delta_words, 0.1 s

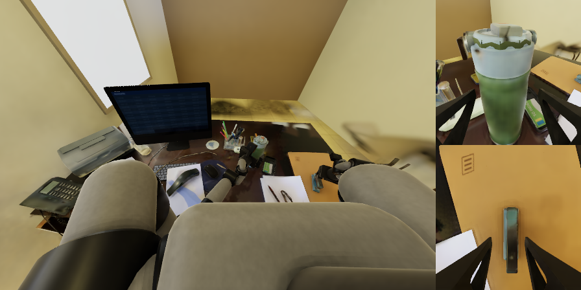R 583 596 345, 18 90 40, 91 0 -41, 47. L 226 526 463, 70 11 71, 71 0 -70, 88. Base. Camera 683, 1 72 70, 100 -1 0

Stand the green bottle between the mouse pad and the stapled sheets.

R left 1 up 13 near 4 open 1 L right 11 away 14 tipaway 0 open 1 B500500500
